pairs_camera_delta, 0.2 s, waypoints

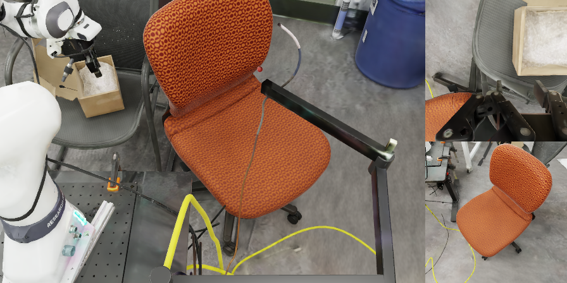R -413 -257 1308, 14 59 80, -29 -75 60, 49. Camera 1575, -1 -62 -78

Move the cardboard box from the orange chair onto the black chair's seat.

done
